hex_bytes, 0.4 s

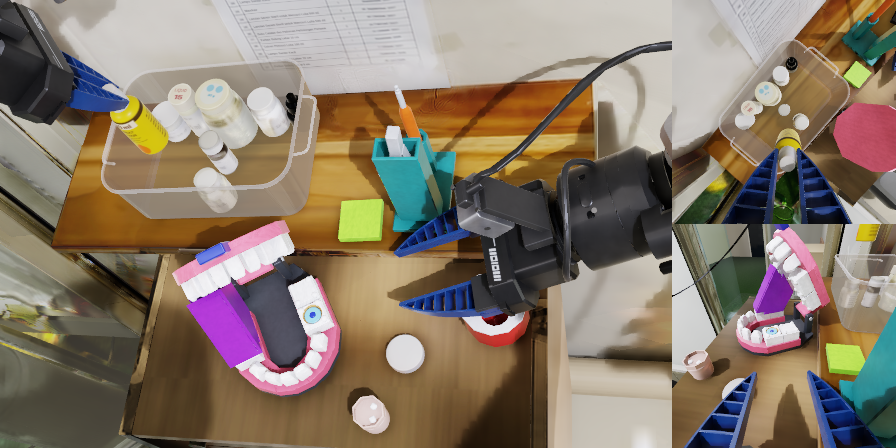R -126 692 302, -95 31 -6, -6 0 100, 50. L -370 517 440, 30 93 20, 57 0 -82, 18. Camera 717, -25 85 46, 96 28 0

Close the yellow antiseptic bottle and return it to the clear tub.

8008008008008008008187C86948CA841802757FFF
